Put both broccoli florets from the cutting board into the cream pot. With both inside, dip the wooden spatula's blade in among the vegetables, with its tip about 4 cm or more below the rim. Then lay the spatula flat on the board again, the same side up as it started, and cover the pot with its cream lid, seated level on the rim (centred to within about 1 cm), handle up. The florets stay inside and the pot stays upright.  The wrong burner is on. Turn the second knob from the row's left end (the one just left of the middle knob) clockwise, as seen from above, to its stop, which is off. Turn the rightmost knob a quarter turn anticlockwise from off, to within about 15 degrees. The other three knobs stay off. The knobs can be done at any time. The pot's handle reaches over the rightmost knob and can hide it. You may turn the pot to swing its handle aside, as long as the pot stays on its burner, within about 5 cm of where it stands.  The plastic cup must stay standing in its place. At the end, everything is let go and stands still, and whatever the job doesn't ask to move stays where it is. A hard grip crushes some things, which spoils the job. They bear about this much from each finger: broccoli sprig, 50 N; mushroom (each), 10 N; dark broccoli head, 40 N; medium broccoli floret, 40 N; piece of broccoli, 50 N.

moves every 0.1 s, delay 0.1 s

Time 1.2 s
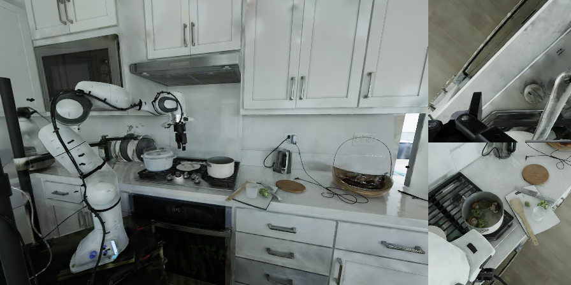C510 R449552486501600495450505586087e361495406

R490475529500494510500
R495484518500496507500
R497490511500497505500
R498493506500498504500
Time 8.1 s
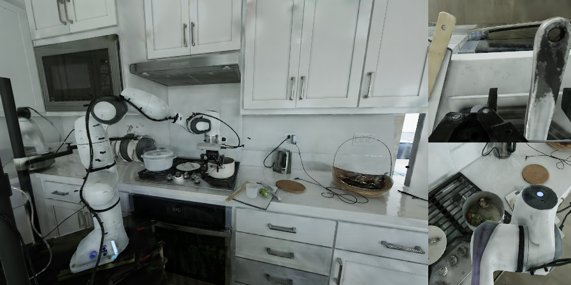C510 R498583466500600500404500529060e390495417

R498500499
R498501499
R499501499
R499502499
R499502499
R499502499
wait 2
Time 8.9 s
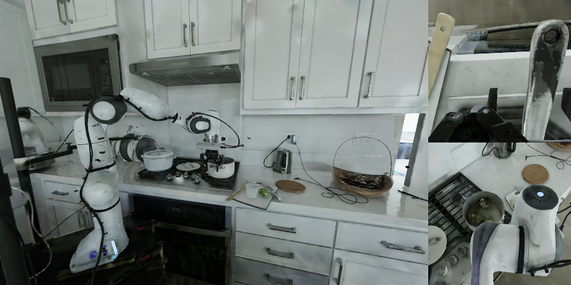C510 R498583466500600500404500529060e390495417

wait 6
R500494501
R499487501
R493474505500500500480
R487463509500500500480
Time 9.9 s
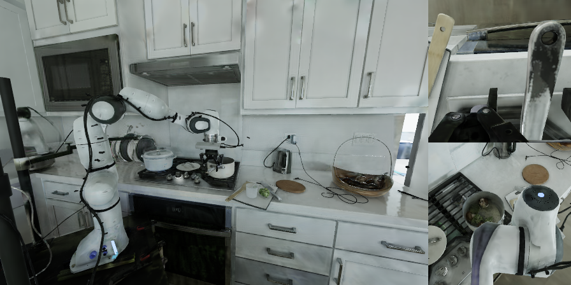C510 R497581466501600500404500529057e388495416

R472466523500499501484
R459472535499498501494
R449492552499498501500
R444509562499497501500
